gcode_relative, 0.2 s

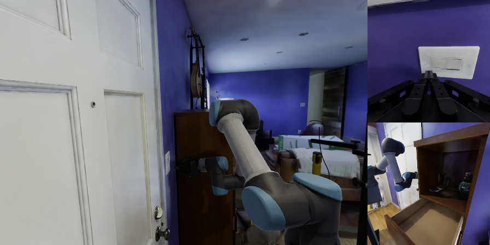R 299 622 74, 0 98 -21, 1 21 98, 1. Camera -618 133 478, 90 43 -12, 43 -90 -3

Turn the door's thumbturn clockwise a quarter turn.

G91 G1 X-0.1 Y0.7 Z-0.1 A0.0 B0.0 C0.0 S0.4
